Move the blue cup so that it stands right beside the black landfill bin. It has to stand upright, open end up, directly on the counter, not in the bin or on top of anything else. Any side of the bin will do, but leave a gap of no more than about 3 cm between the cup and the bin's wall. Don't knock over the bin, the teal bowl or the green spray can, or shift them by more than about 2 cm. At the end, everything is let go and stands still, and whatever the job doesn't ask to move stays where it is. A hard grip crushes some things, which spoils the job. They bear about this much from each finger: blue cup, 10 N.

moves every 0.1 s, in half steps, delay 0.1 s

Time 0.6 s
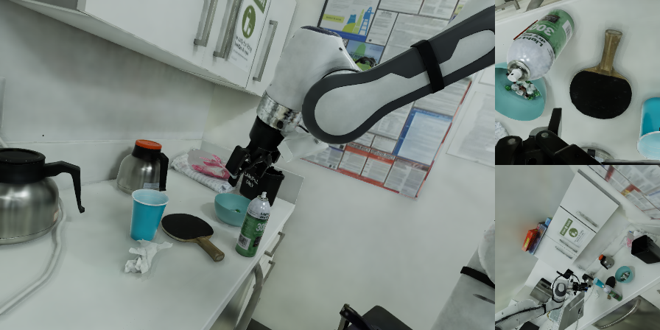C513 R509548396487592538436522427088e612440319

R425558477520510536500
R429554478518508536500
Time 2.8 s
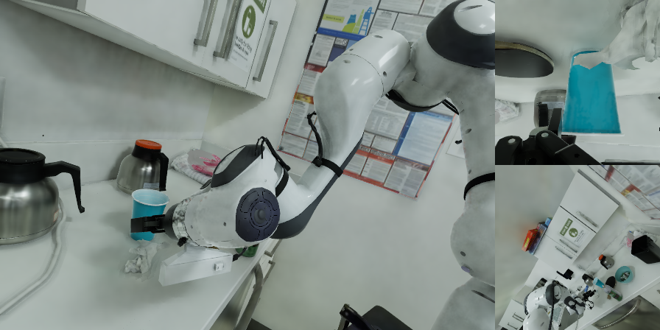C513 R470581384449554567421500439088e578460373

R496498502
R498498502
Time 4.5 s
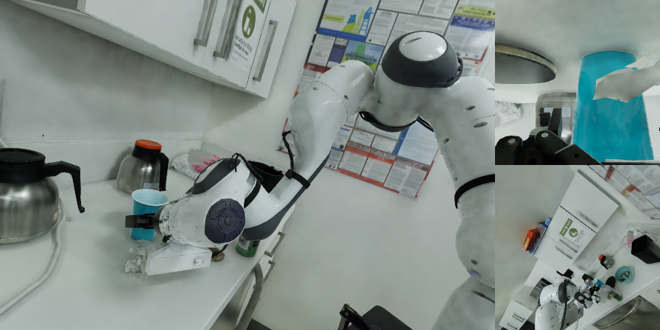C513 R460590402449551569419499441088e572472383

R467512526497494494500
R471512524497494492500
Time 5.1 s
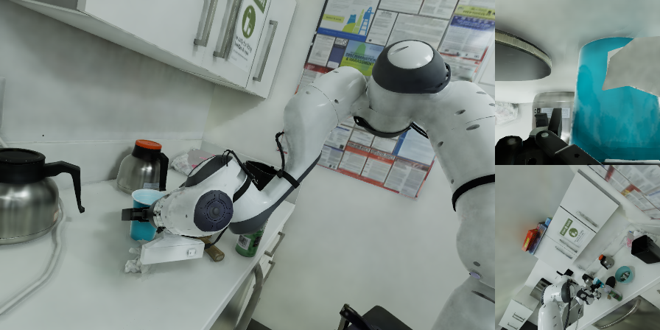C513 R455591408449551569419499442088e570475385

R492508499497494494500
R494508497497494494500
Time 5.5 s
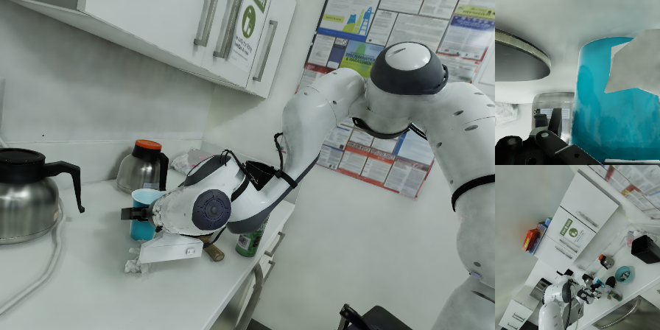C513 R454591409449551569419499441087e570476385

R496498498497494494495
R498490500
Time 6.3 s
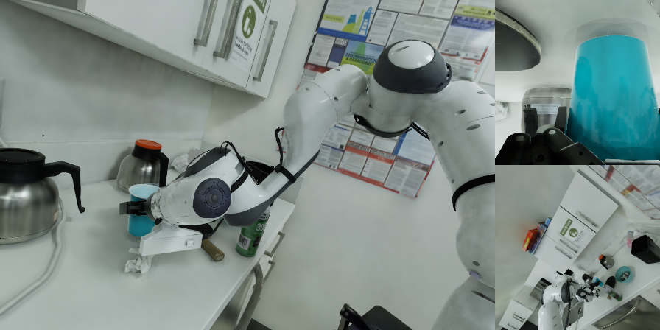C513 R451587409447553567421500438080e571474384

R522390499
R526404497
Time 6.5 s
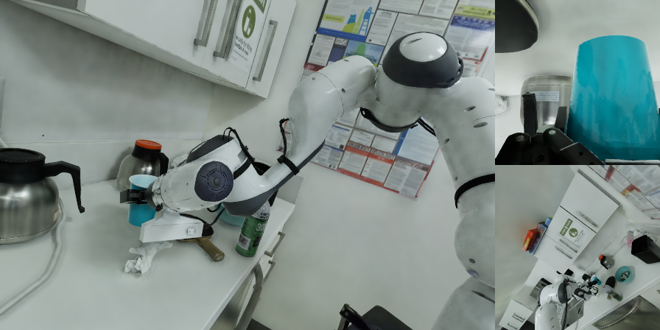C513 R450579409447553566421499438080e573470382

R532438496
R534468494
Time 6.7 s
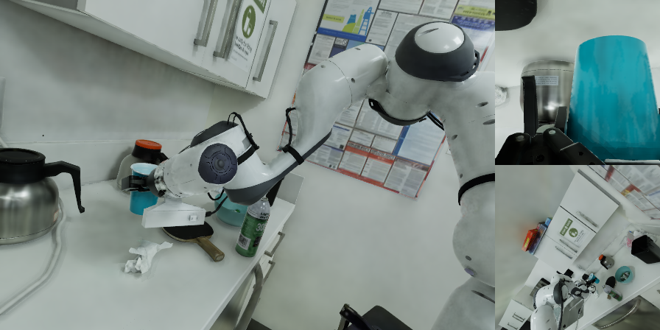C513 R449572409447552566422499438080e575467380

R532488494
R530496494
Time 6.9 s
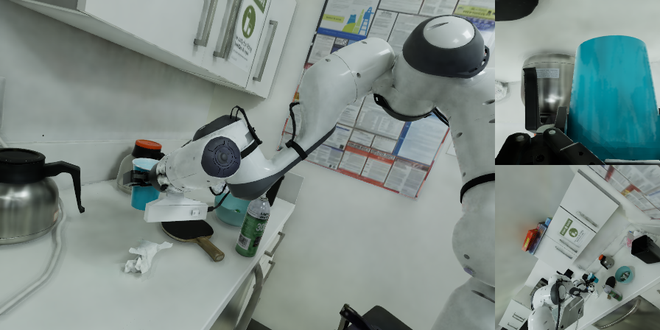C513 R450570409447552567422499438080e576465378

R528496497
R526494497
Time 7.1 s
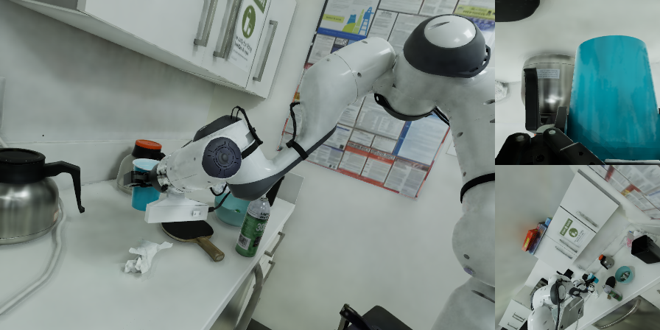C513 R450570409447552567422500438080e577464378

R522492497
R516492498
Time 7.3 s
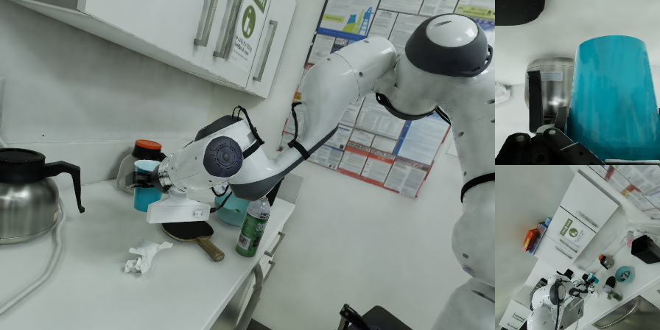C513 R452570409448553567421500439080e577464378

R508494499
R504498500
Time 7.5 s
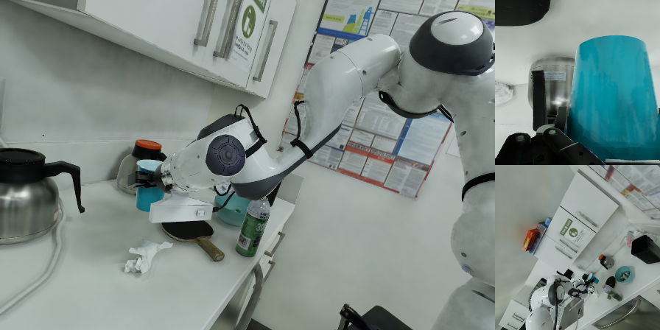C513 R453570409449553567421500439080e578463377

hold
hold
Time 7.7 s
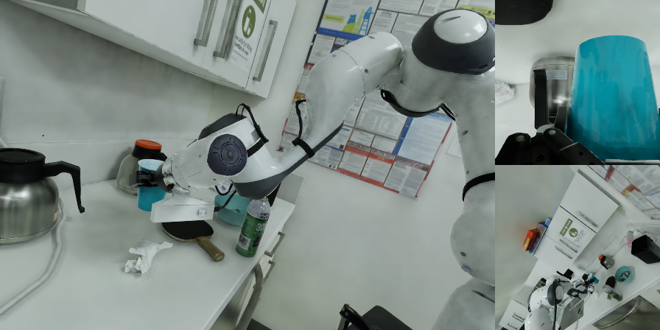C513 R454569409449553567421501439080e578462377

R496502500
R496502500
R496502500
R496502500
R496502500
R496502500
R496502500
R496502500
R496502500
R496502500
R496502500
R496502500
R496502500
hold
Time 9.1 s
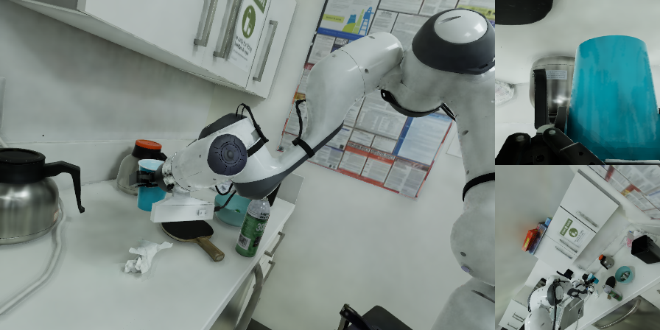C513 R454569409449553567421501439080e578462377

hold
hold
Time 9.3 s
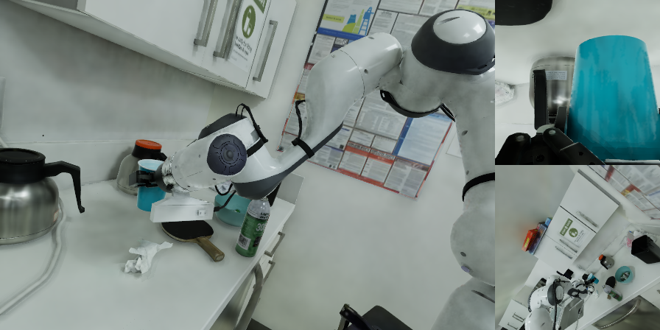C513 R453570409449554567421500439080e578462377

hold
hold
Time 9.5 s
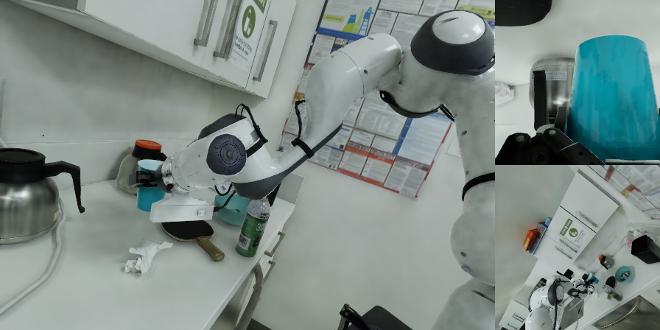C513 R453570409449554567421500439080e578462377

hold
R507490507500502502500
R516480516
R534460534500506500500
R552444550500508500500
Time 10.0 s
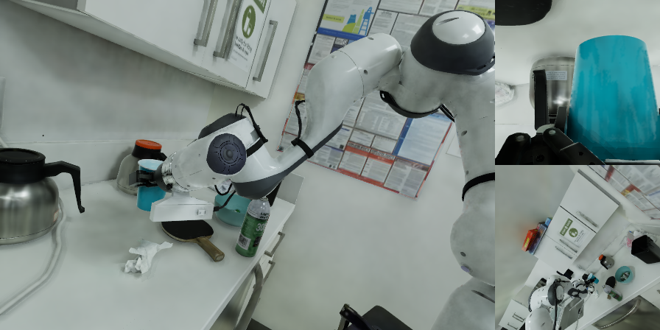C513 R453569410449554567420500440080e579462377

R570422566502510500500
R587408574504512498500
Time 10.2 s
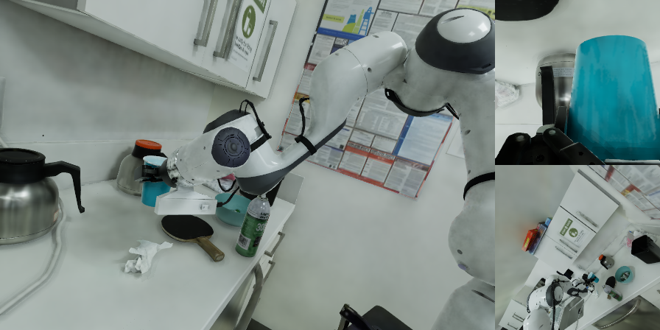C513 R455566414450554567419498441080e581460376

R602408578506512497500
R612412581507512495500
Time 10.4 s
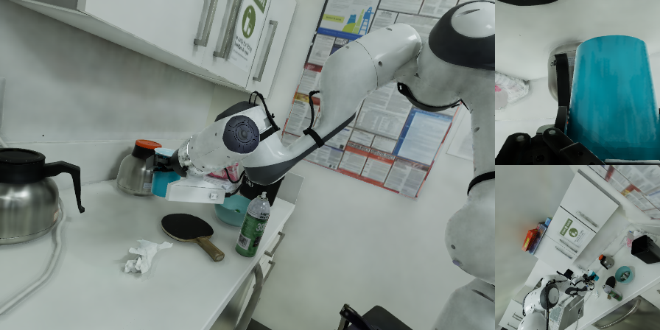C513 R459560420451554568418496444080e585457374

R623428584507514495500
R629444587505516493500
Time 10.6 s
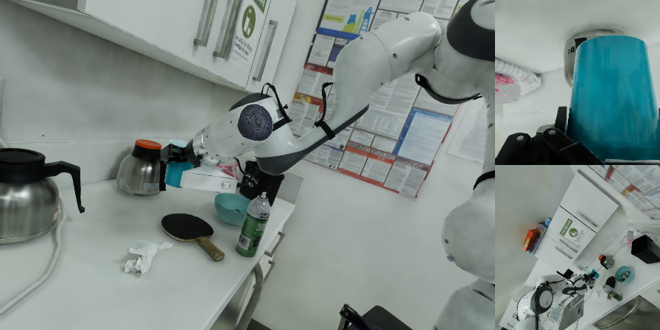C513 R466554427453554570416496446080e589452370

R640464594505520493500
R647478601505522493500
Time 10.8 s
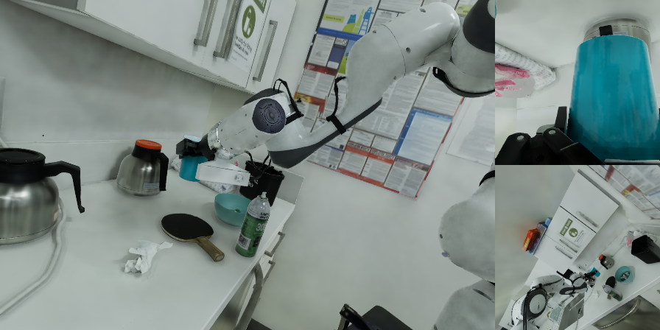C513 R473550434455554572414497449080e593449365

R650488605503522496500
R650494605502522498500
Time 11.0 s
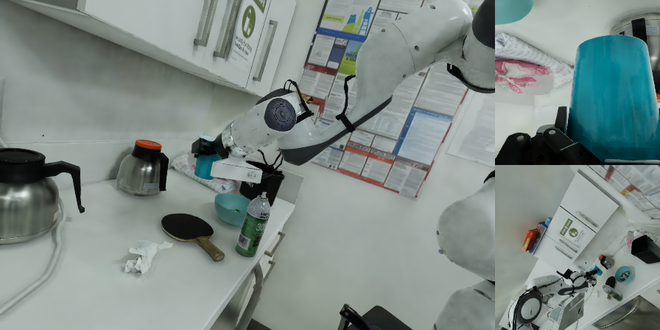C513 R483548443460554574412499453080e595447363

R648494605504520500500
R644494606504520500500
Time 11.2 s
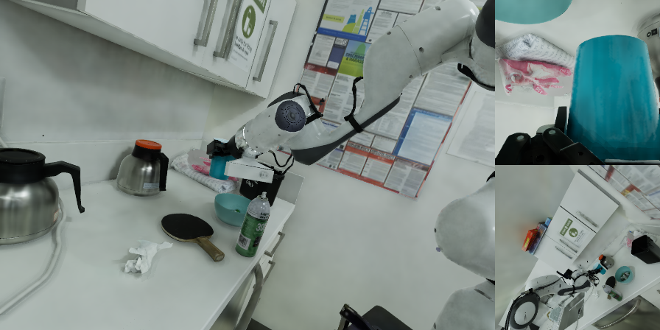C513 R493548451464554576409499458080e597446362

R641494604504520500500
R637494602504518500500
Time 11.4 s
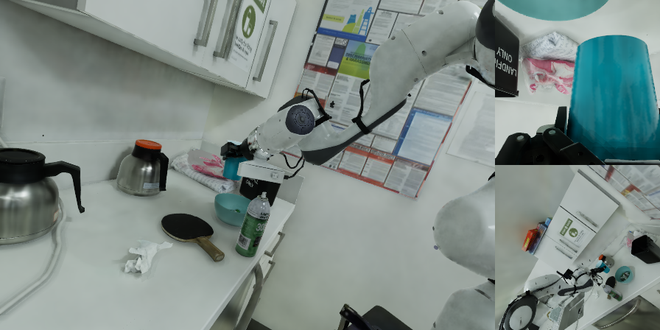C513 R503549460469554578407500463080e599446362

R633492605504518502500
R630490607502518502500
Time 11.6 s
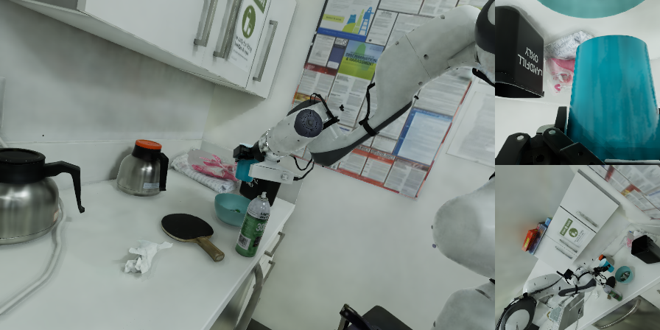C513 R514549468473554580405500468080e601446363

R626496608502518502500
R620504609500518502500
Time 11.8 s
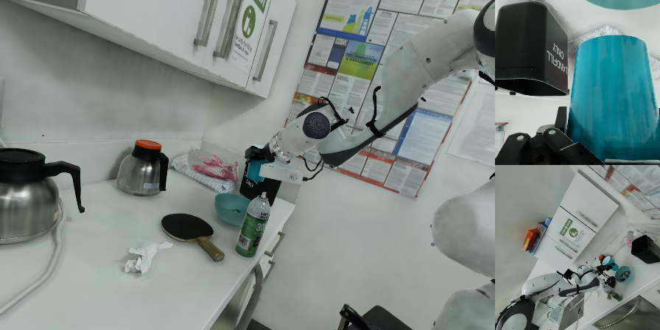C513 R524548477477554581404501473080e603446364

R604522598500516502500
R591538590500516502500
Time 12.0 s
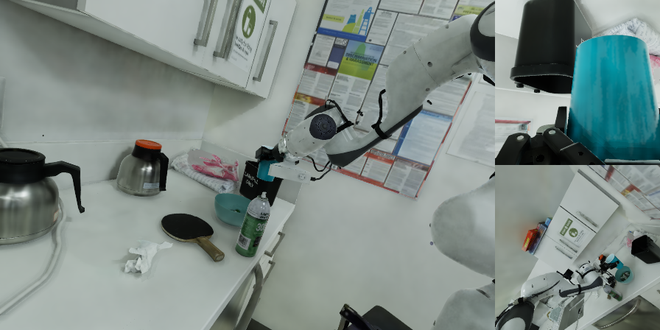C513 R533548484482553583402501478080e606447366

R574558576500510502500
R563570569500506502500
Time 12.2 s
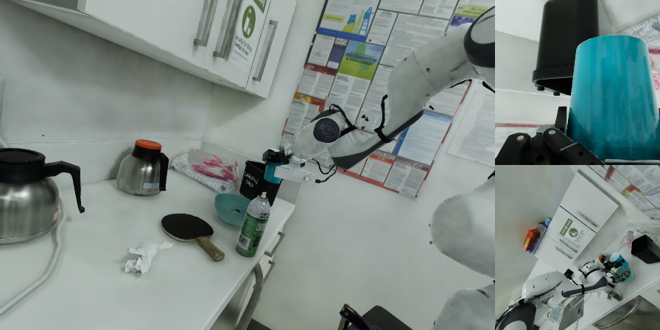C513 R541550490485554583402500482080e608449370

R554584562
R547592559502506502500
